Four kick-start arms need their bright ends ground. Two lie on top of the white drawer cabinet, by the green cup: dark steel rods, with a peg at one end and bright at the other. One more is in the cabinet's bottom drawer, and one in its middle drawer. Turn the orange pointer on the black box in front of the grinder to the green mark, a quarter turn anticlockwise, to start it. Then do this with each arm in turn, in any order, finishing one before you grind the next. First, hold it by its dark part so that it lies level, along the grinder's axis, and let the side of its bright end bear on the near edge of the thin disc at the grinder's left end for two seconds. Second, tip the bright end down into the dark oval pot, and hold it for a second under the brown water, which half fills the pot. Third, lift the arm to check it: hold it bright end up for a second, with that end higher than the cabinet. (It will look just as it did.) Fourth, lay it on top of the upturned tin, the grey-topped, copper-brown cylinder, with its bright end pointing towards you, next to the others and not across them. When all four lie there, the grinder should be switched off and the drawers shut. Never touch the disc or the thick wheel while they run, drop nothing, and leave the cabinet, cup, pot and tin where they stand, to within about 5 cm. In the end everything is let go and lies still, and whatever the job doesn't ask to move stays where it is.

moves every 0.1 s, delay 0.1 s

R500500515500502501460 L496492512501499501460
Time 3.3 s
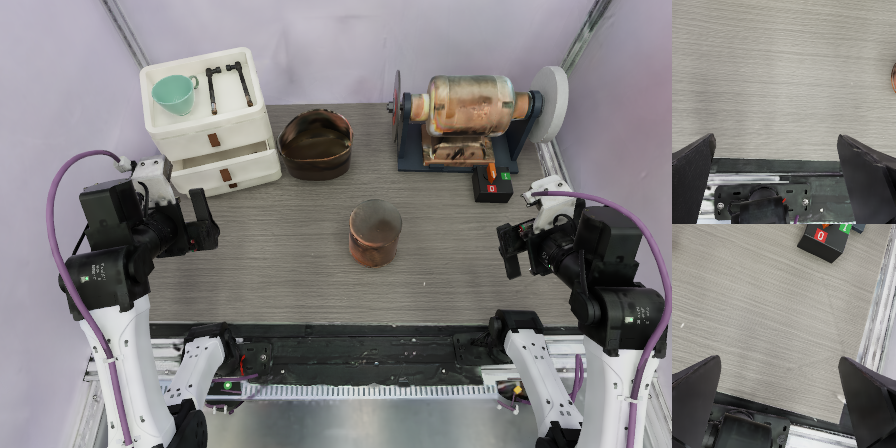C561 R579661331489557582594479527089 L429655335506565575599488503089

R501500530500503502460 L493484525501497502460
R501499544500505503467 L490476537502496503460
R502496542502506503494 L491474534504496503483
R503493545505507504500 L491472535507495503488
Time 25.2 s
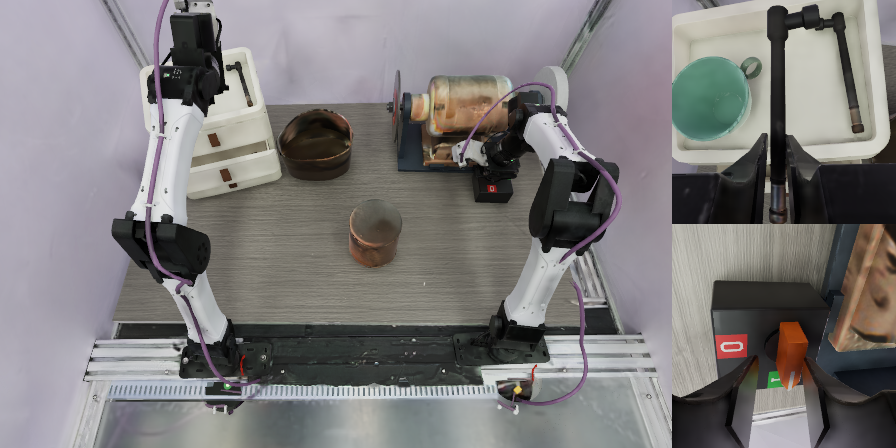C561 R592709402476595520495479598034 L428639414473546585596520520011

R499485501502504502500 L519487464503502509490
R499472495501506502500 L523491467503504514490
R499472495501506502500 L517496475502503513490
R494465488502509502500 L521496478503504515490
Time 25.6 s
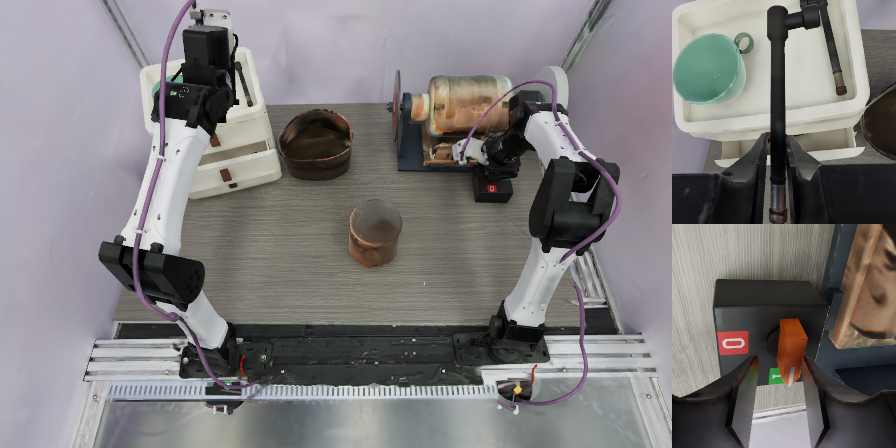C561 R592706401476595519498479598034 L437638403475544586595528513011

R490462482502512502500 L519493481505504516490
R489467482502512501500 L515495482505503515490
R483468479501515501500 L517495478506504516490
R480473476500518501500 L517493476507504516490
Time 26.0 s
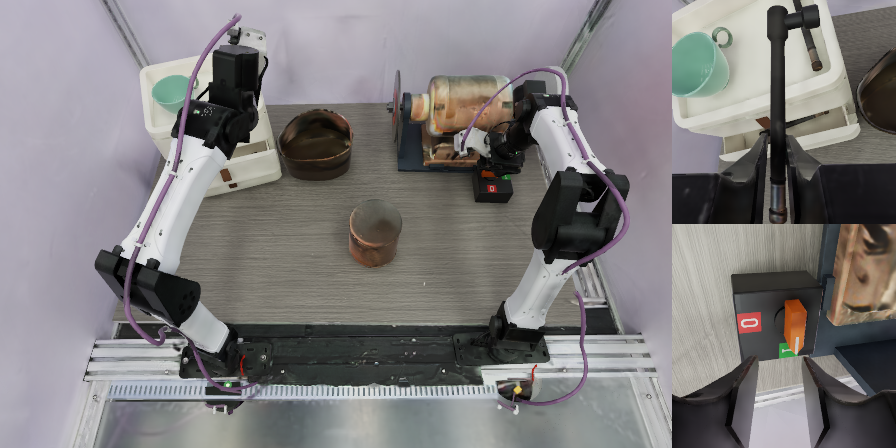C561 R589694397477594524506476597034 L445639399478541589591540504011

R480479475498519502500 L514494476507503516490
R479483475497521503509 L516496472507504517490
R479488476496524505509 L516498469508504518490
R483495481496521504506 L510500473507502516490
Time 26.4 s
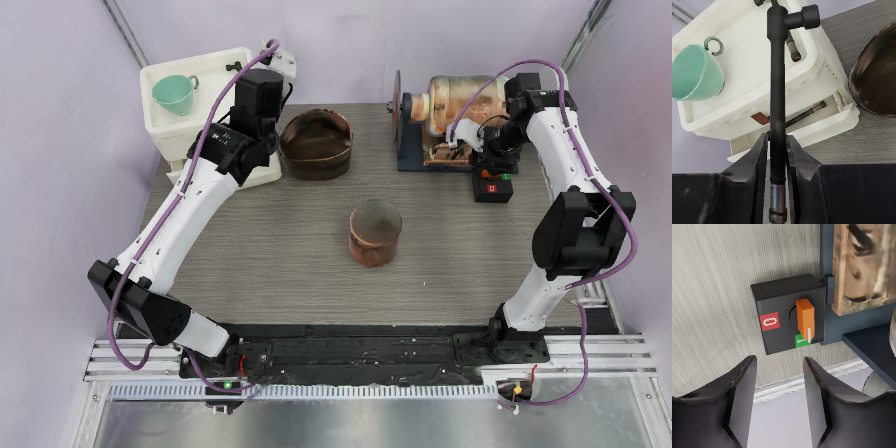C561 R581686391479594528522477595042 L454641391481534592584554497011

R482499485495522506500 L509501470507502517490
R482501489495523507500 L508502469508502517490
R485502492495521506500 L505504470507501516490
R483500494496521507500 L506506466506502517490
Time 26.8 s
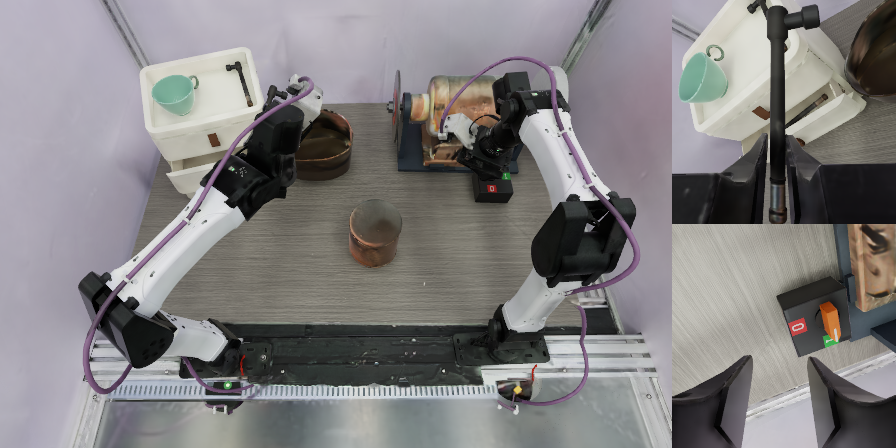C561 R575685387479594527539483590042 L460644382485528595574567492011

R481498495496522507500 L504507465507502517490
R482496497497520507500 L500509467506500516490
R480494498497521507500 L501513464506501517490
R478493500498522508500 L501514465507501518490
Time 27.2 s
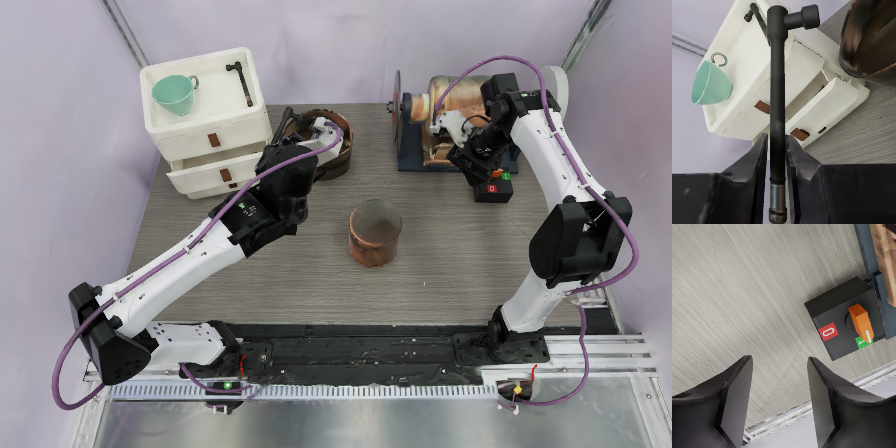C561 R570684384478594525554491584042 L464646372490522597563577489011

R481494501498520507500 L499515469506501516490
R477494500497522508500 L506517473506502519490
R474493499496525509500 L511517478506502520490
R470492498495527510500 L521520485506503524490
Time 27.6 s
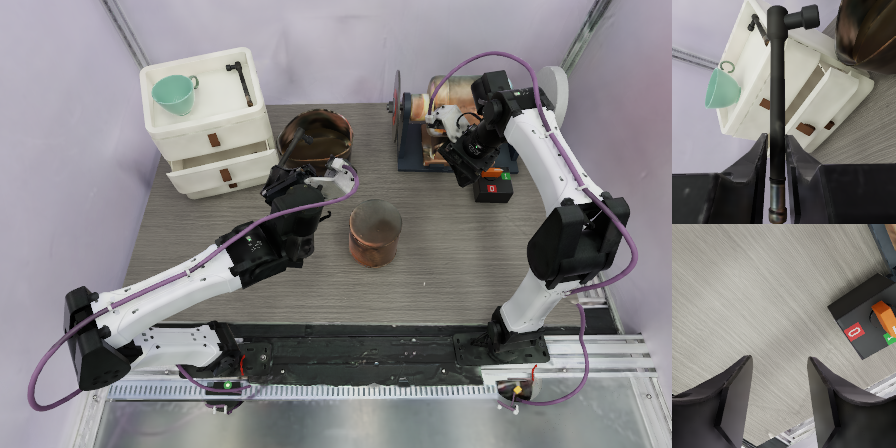C561 R564682382477594525569498573042 L468651363494514599549586490011

R468493497494528510500 L530523492505504526490
R477496500496522508500 L521517498504501520490
R477497500495523508500 L524520500504501522490
R475497500494524508500 L525521498504503523490
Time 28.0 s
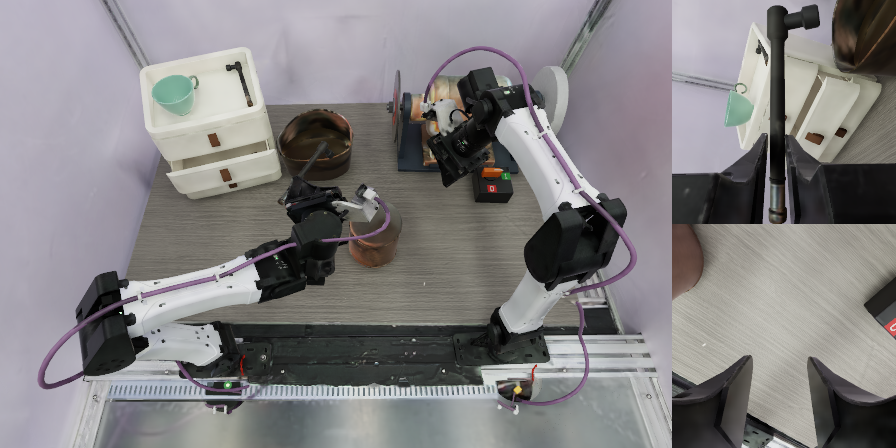C561 R556680379475593525582507557042 L478655362499509600531595492011

R469495499493527509500 L531525496505504526490
R465494498493528510500 L535531494504505529490
R466496498492529510500 L532532490505505530490
R467497498491530510500 L529530488506505529490
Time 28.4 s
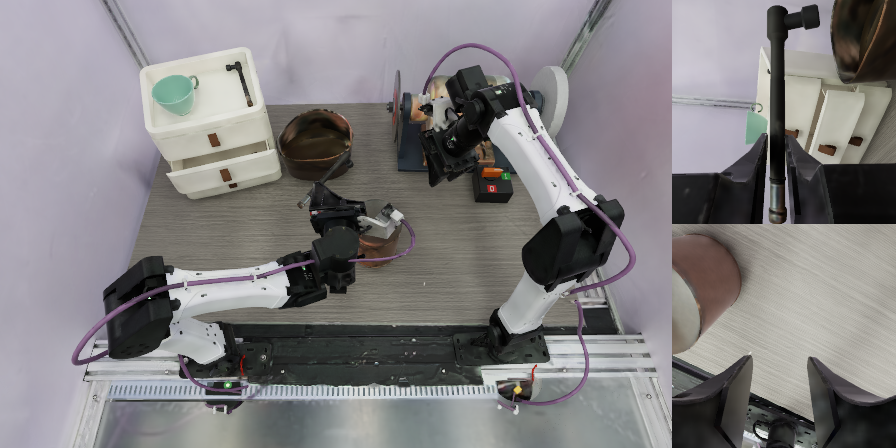C561 R547676376473593525591517537042 L489662361503505600508600495011

R466495499491530510500 L524532485506505528490
R465495499491530510500 L522534484505505528490
R465495499490530510500 L513526488503503521490
R466496499489530510500 L505516492502502514490
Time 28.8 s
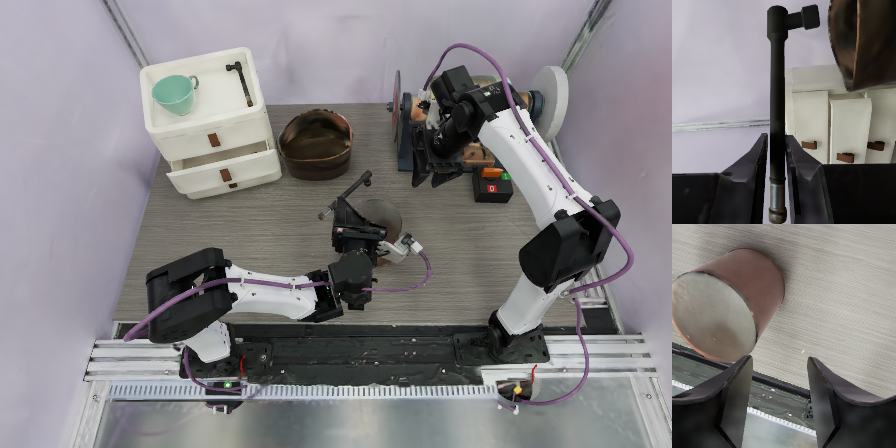C561 R538673372471593524595527512042 L498671357508501600484599500011

R466495499489530510500 L498507496501500508490
R466495499489530510500 L495506497501500506490
R466494498489529510500 L496510497500500506490
R466493499489529510500 L497512497499501507490
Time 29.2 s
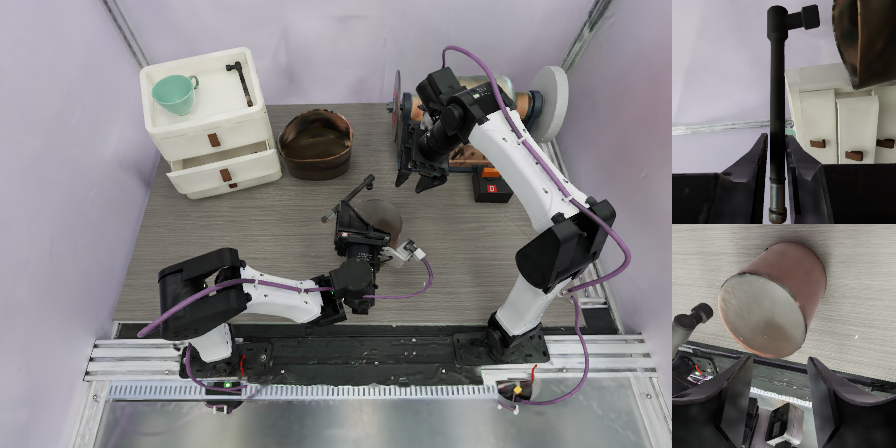C561 R529670368469592522593535485042 L497670357507499600482598502011

R466493499489529509500 L499512498498501507490
R466494499488529509500 L501509499499501505490
R475498502491522507500 L503506499499501504490
R478499503492521506500 L502505499499501503490
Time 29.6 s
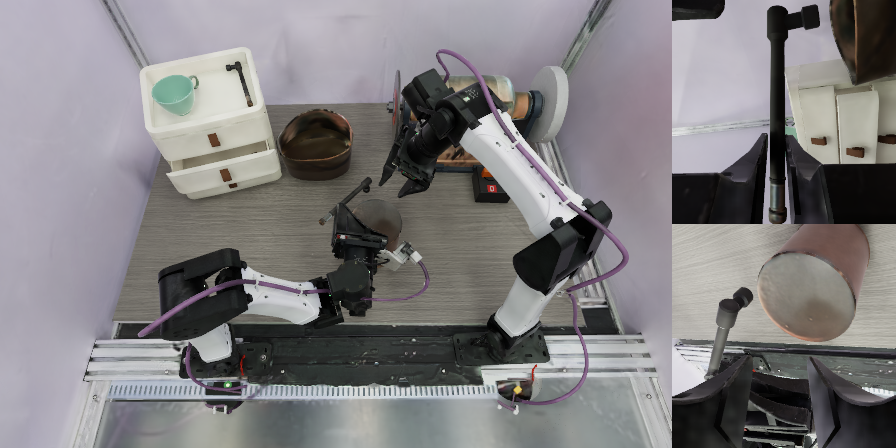C561 R520667365467592521583539461042 L496672356507500600479598502011

R480499504492520506500 L502504500
R478498503493519506500 L501502500
R482498504495514504500
R484499506496512504500
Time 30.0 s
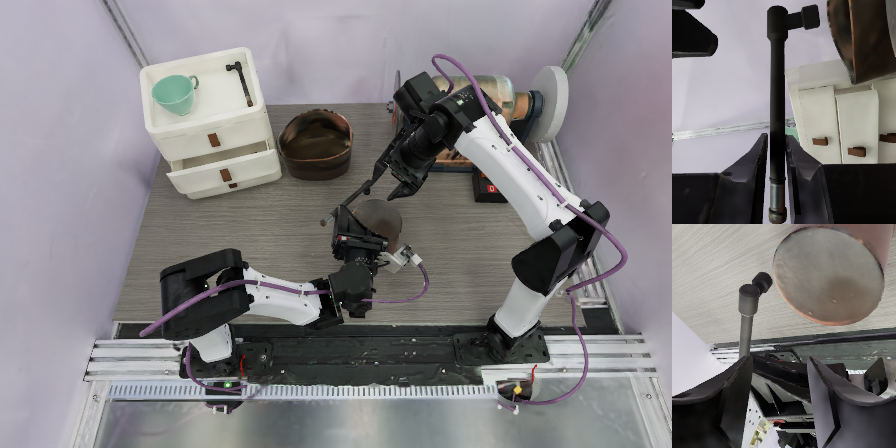C561 R516666363466592519575539446042 L496673356507501600476597501011

R486500506497510503500
R486501506497509503500
R485502505497508503500
R485501505497508503500
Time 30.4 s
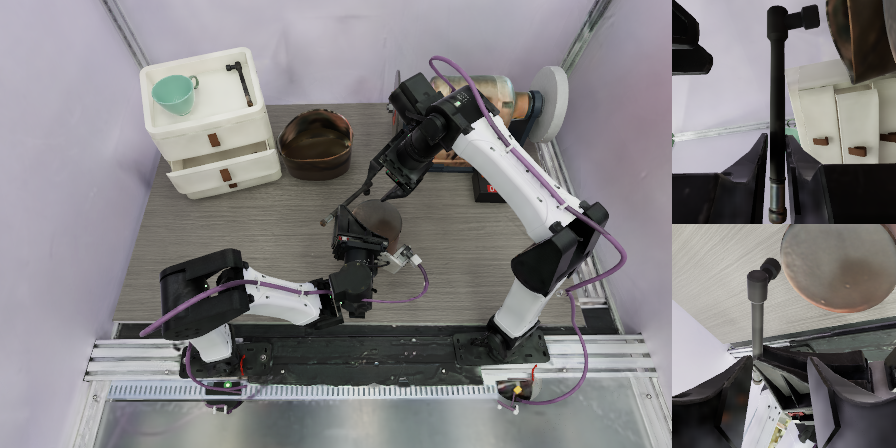C561 R514664362465592519569539439042 L496673356507501600476597501011

R486501505497508503500
R488502507498506502500
R490503508499505501500
R492504509500503501500
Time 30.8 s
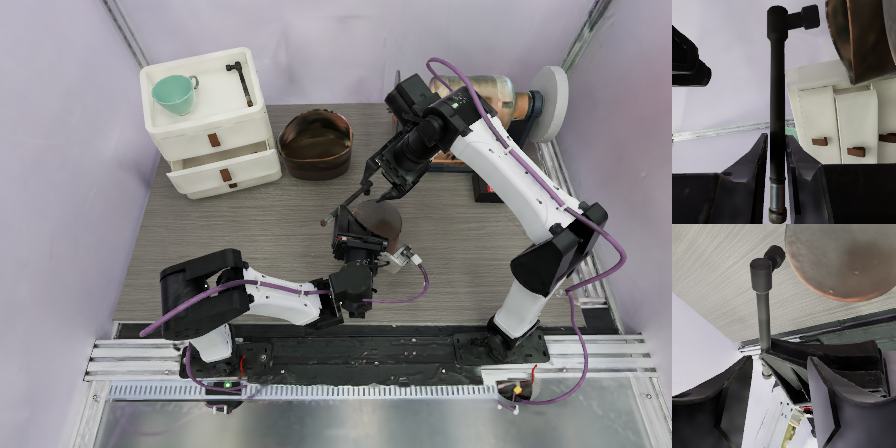C561 R512663361465592519566538435042 L497673356507501600476597501011

R493505509
R493506508
R493506508
R494505508
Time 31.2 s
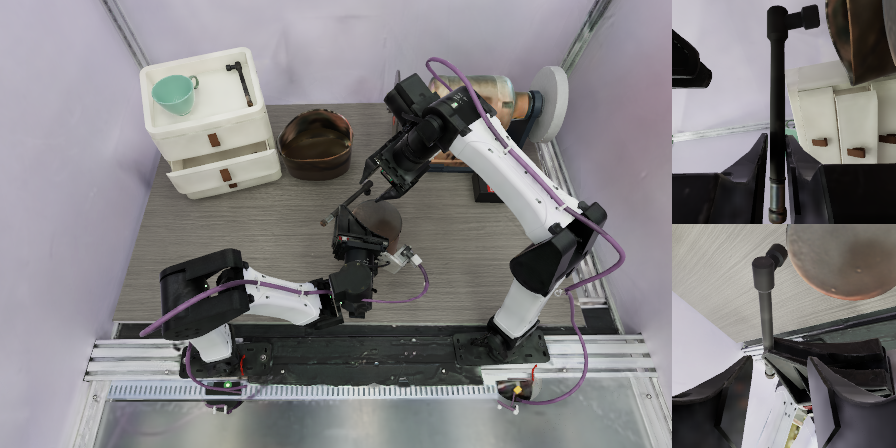C561 R512664361465592518565538434042 L497673356508501600476597501011

R494504507
R496501506
R498500504
R499500502
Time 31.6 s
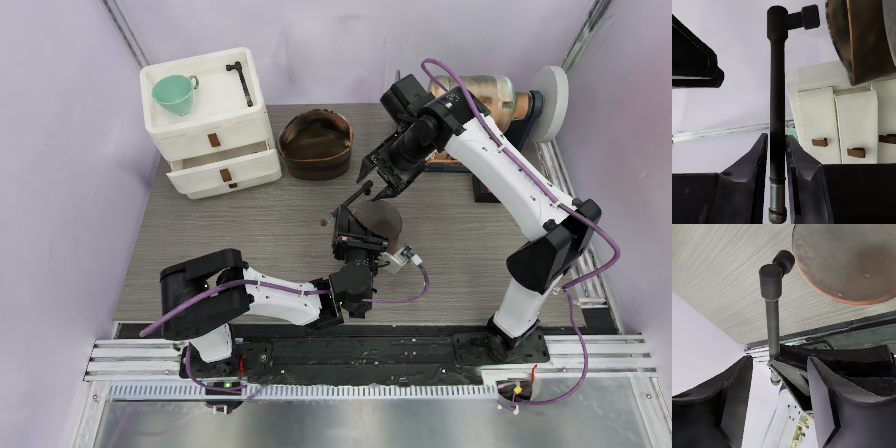C561 R510665363464591519564539434042 L497673356508501600476597501011

hold
hold
hold
hold
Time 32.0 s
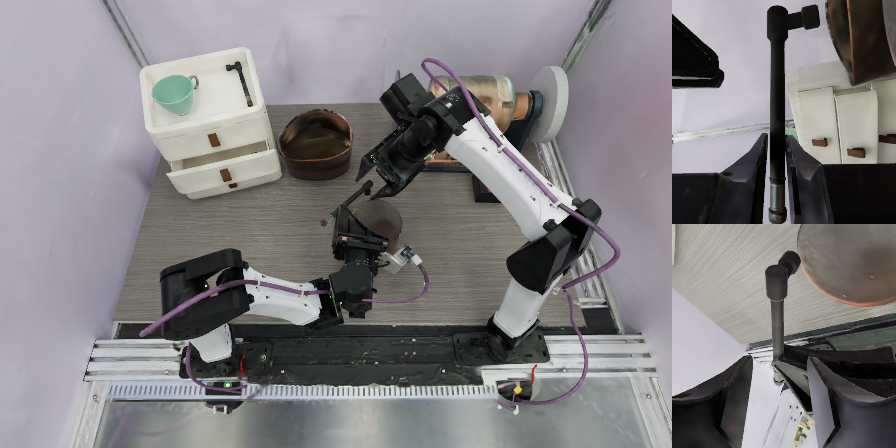C561 R510664363464591520564540434042 L497673356508501600476597501011

hold
hold
hold
hold
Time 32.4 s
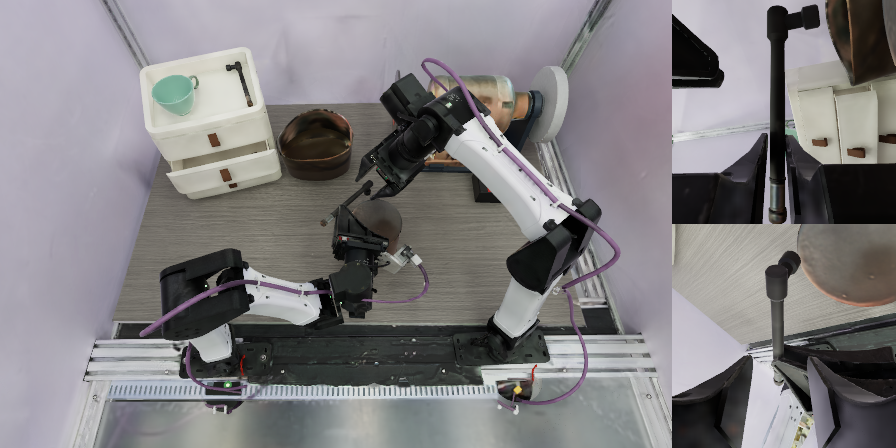C561 R510664363464591520564540434042 L497673356508501600476597501011

hold
hold
hold
hold
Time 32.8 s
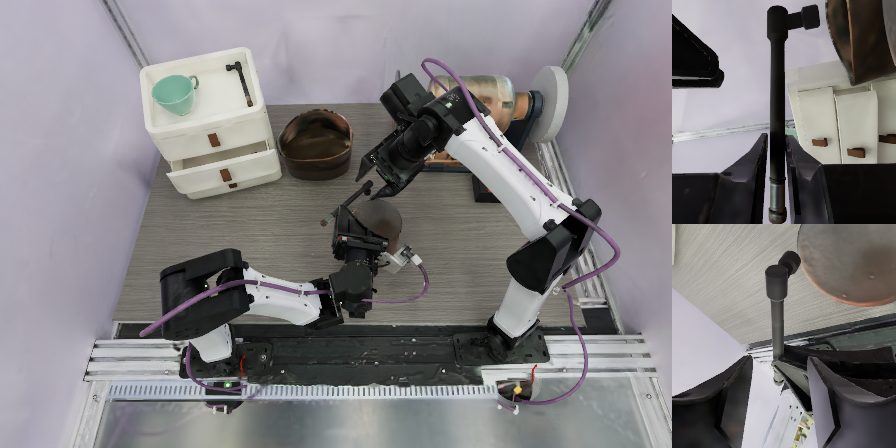C561 R510664363464591520564540434042 L497673356508501600476597501011

hold
hold
hold
hold
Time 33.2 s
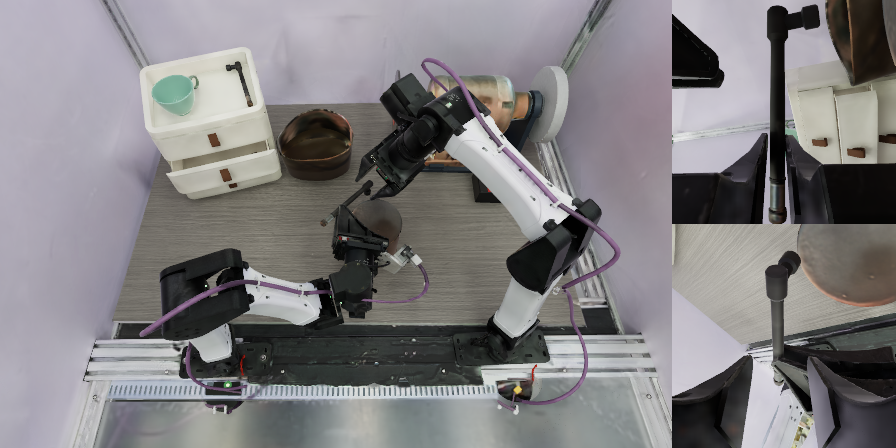C561 R510664363464591520564539434042 L497673356508501600476597501011

hold
hold
hold
hold
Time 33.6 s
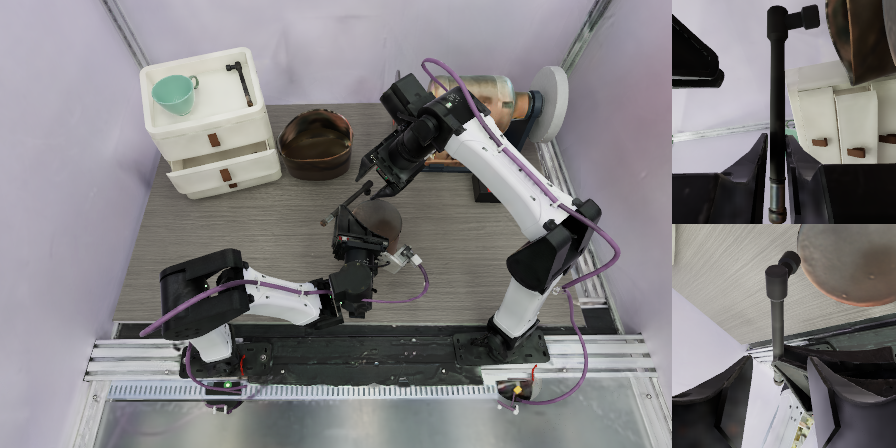C561 R510664363464591520564539434042 L497673356508501600476597501011

hold
hold
hold
hold
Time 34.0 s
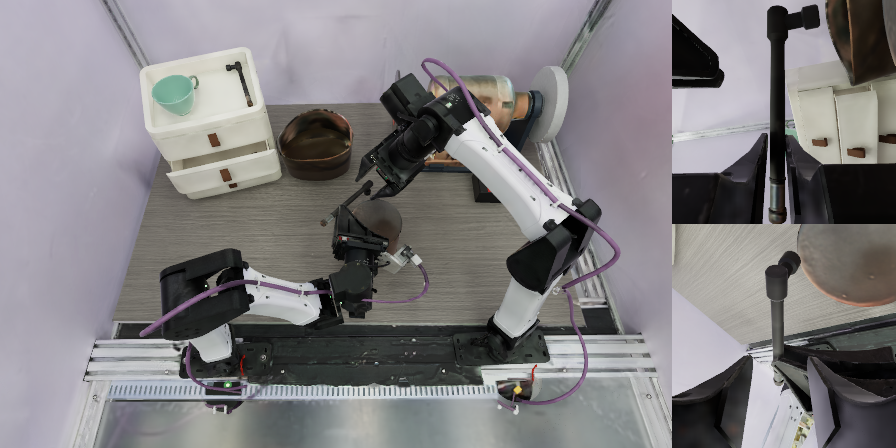C561 R510664363464591520564539434042 L497673356508501600476597501011

hold
hold
hold
hold
